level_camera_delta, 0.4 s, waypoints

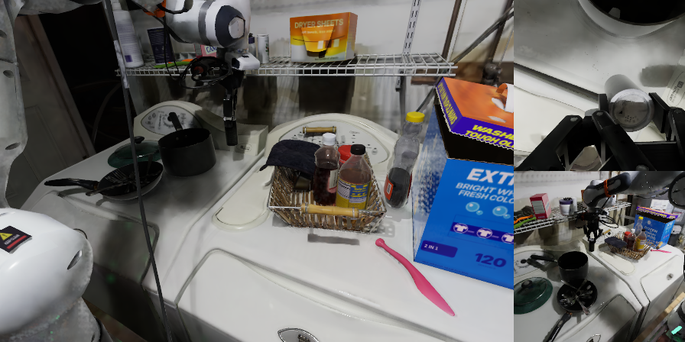R -108 284 799, -17 99 1, 6 0 100, 41. Camera 452, -4 51 86, 100 7 0

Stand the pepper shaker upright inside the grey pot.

R452465504500472500461
